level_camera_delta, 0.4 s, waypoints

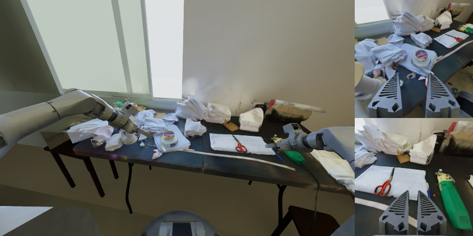R 565 516 621, -2 70 71, 100 0 3, 29. L -193 452 661, 44 74 50, 75 0 -66, 97. Base. Camera 592, 0 46 89, 100 0 0

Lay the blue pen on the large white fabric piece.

R573504433499502500501 L500500500500500500501
